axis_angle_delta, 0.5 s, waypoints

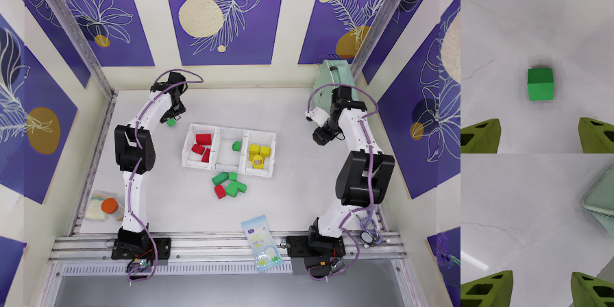R 381 -372 135, 29 -5 -96, 63 -75 23, 40. L 527 244 98, 37 27 -89, 58 -82 -1, 55. Camera -164 -11 946, 50 0 -86, -1 -100 -1

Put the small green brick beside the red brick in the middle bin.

right position: 0.0 0.0 0.0; gripper: 4.0
left position: 0.6 0.2 -1.6; rotation: 0.45 -0.41 0.79 2.2; gripper: 5.5
